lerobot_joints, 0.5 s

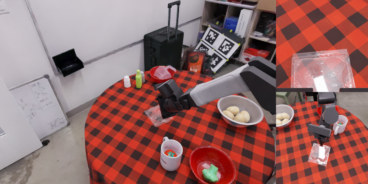R joints 7 144 98 -2 18 21, 579 30 68, 67 -23 -70, -35 -93 -3, 3. Camera 196 496 699, 60 -50 -63, -67 -74 -5
{"j1.pos": 6.7, "j2.pos": 144.3, "j3.pos": 98.1, "j4.pos": -1.7, "j5.pos": 18.0, "j6.pos": 21.1, "grip.pos": 4}

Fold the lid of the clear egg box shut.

{"j1.pos": 7.1, "j2.pos": 131.7, "j3.pos": 92.1, "j4.pos": -12.6, "j5.pos": 18.0, "j6.pos": 20.8, "grip.pos": 78}
